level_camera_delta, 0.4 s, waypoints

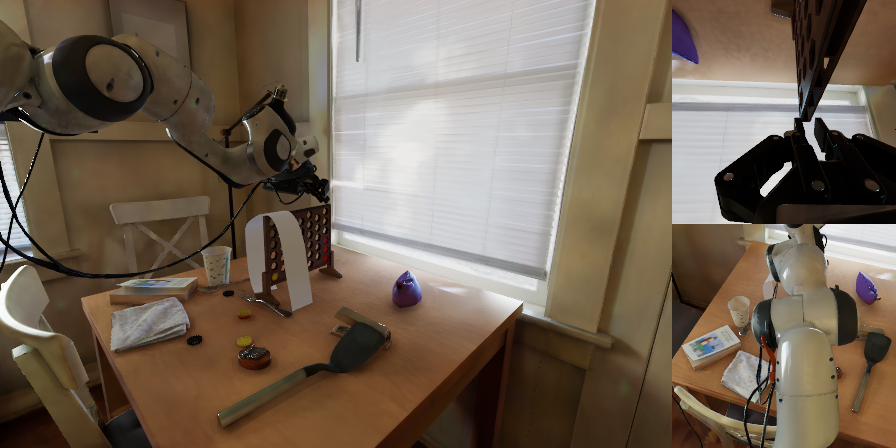R -40 161 1035, 47 71 53, -75 0 66, 18. Camera 429, 0 23 97, 100 0 0

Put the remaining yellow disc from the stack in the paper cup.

R492475481500503506502
